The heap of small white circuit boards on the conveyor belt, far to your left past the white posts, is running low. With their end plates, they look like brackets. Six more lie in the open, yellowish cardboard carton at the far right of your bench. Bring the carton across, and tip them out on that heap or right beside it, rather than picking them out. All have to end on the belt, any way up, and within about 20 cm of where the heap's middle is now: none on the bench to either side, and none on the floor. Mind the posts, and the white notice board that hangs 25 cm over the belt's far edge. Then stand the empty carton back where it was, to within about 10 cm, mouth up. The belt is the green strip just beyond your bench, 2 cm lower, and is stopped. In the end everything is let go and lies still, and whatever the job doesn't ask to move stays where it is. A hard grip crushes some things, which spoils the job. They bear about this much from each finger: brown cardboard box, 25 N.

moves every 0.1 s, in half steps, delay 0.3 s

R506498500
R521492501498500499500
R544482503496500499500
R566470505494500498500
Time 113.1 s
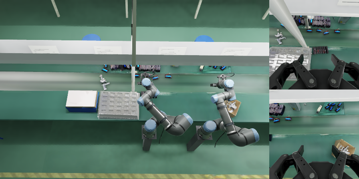C559 R705966538499589546600501500087 L522963541500587550600498502088

R589464502492500499500
R608458500494500500500
R625454494496500501500
R638452488497498501500
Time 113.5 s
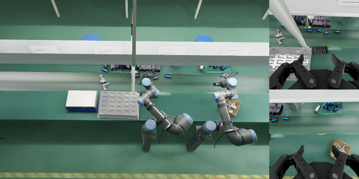C559 R713962538500590544600500500087 L522963541500587550600498502088

R646452478
R651452469501500503500
R650454460
R646458454506500502500
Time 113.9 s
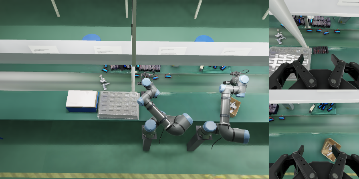C559 R736954537499591541600501500087 L522963541500587550600498502088

R630464451506500500500
R611470451509500499500
R583476458507502498500
R552486472
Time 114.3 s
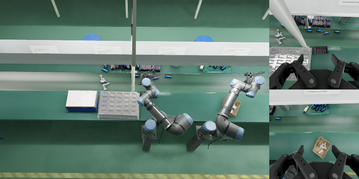C559 R763946530498590543600502500087 L522963541500587550600498502088

R524494487
R508498496
hold
hold
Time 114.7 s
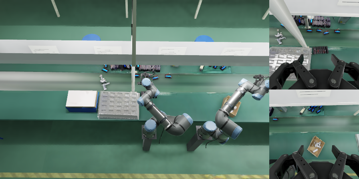C559 R777943523499589546600501499087 L522963541500587550600498502088

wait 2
L504502501
L514504507499500497500
L531510515496500494500
L550516526493500491500
L567520532491500490500
L586524537491498490500
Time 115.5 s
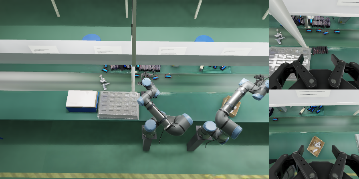C559 R778943523499589546600501499087 L524963542501587549600497502088

L604530537489498490500
L623534537487498489500
L637538532486498491500
L654540527486496493500
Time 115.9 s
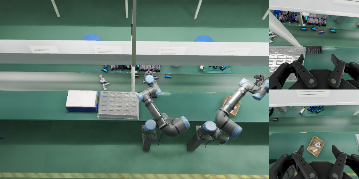C559 R778942523499589546600501499087 L537967547506590544600491503088

L667544515487496493500
L677546504487496495500
L682548489491496497500
L685550475492496499500
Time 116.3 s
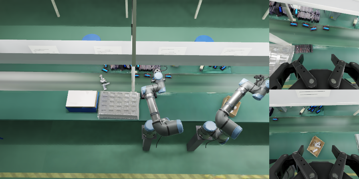C559 R778942523499589546600501499087 L563975553511593536599486506088

L682548461494496498500
L674548447494496500500
L661544441
L644540435498496499500
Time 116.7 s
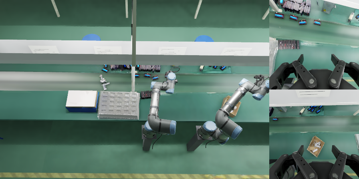C559 R778942523499589546600501499087 L596984550512594531598484510088

L623536436
L599528442
L573522456
L544512471
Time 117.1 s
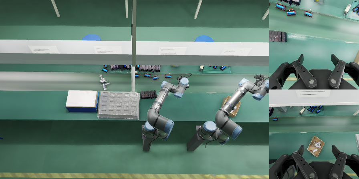C559 R778942523499589546600501499087 L625992539512595529598484512088

L519504488
L505500498
hold
hold
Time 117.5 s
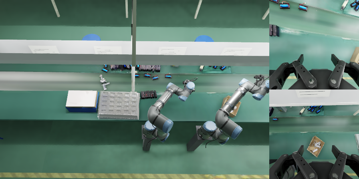C559 R778942523499589546600501499087 L637995531512595528598484513088

hold
L508500503499498497500
L533502508496494492500
L572504513493490485500
L613508517488486479500
L648514519482482472500
L677524517477478469500
